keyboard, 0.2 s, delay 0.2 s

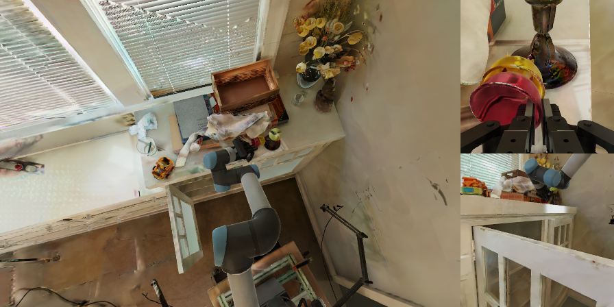R 113 1225 410, 78 50 39, 44 0 -90, 6. Camera 1649, -1 96 30, 100 1 0

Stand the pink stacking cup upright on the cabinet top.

> a30 r7 s30 k1 e2 j8 x6
